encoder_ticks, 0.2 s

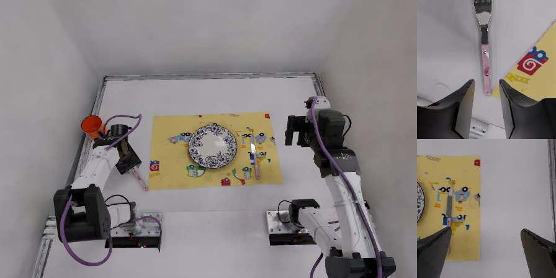R joints 1 46 52 -40 2 -1, 257 -303 252, 83 -2 -56, 0 -100 3, 90. L joints 4 70 41 -45 -9 -32, 207 325 75, 24 18 -95, 59 -80 0, 33. Camera -159 16 960, 49 0 -87, -2 -100 -1
2064,2570,2640,1593,2068,2041,90,2094,2849,2511,1535,1942,1690,33

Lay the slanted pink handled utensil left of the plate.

2056,2580,2650,1542,2046,2049,90,2094,2849,2511,1535,1942,1690,32
